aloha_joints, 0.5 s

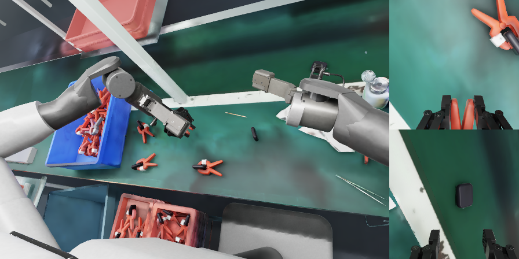R joints 79 50 -97 -110 41 60 -8, 528 -183 96, 71 2 -71, 68 -29 67, 45. L joints -117 44 128 -101 -35 7 -64, 378 152 118, -10 -23 -97, -84 54 -5, 24. Camera 154 -202 710, 31 47 -83, 16 -88 -44
[-2.038, 0.769, 2.242, -1.759, -0.616, 0.123, -1.112, 0.33, 1.380, 0.875, -1.685, -1.918, 0.721, 1.048, -0.132, 0.62]

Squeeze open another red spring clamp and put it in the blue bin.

[-2.120, 1.148, 2.260, -1.655, -0.556, 0.266, -1.177, 0.00, 1.180, 0.956, -1.386, -2.086, 1.386, 1.115, -0.540, 0.63]
